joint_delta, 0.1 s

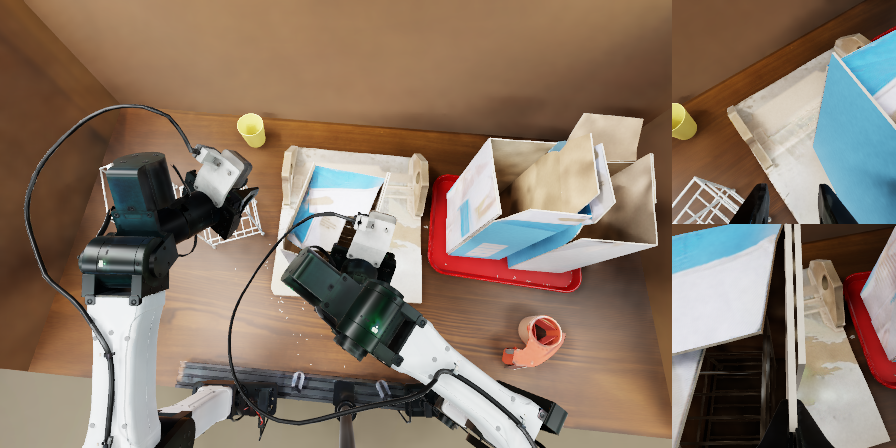R joints 53 96 109 -81 46 62, 299 -45 347, 72 -21 -66, -29 -96 -2, 2. L joints 1 87 104 -60 28 30, 383 166 395, 64 -49 -59, -64 -77 -6, 25. Camera 140 9 924, 32 0 -95, 0 -100 0

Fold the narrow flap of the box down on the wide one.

R500500502496519505498 L504482486505503495501
